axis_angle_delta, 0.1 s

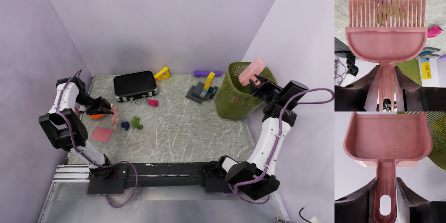R 335 -415 385, 95 -11 -30, -22 44 -87, 26. L 294 297 175, 1 -47 -88, 100 -2 2, 22. Camera -122 7 858, 52 -3 -86, -2 -100 2

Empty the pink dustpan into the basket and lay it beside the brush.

right position: 0.0 -0.1 0.2; rotation: -0.99 0.16 0.00 0.4; gripper: 0.0
left position: 0.0 0.0 0.0; rotation: 0.94 0.28 -0.18 0.1; gripper: 0.0
